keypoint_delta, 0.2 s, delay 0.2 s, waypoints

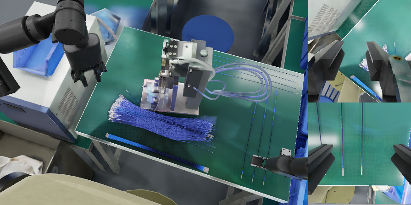R 372 900 185, 7 98 20, 95 -1 -32, 76. L -209 805 456, -7 100 0, 90 7 42, 32. Camera 938, 0 91 42, 100 0 0

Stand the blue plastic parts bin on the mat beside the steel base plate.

R497502499494499503502500500 L411451550508499500496500505
